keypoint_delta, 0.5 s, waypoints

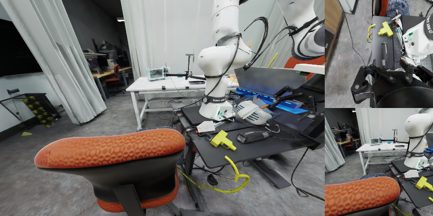R 511 235 330, -43 90 2, -18 -11 98, 87. Camera 364, -2 48 88, 100 5 0

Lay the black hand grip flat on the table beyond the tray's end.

R457640520501500498497500497
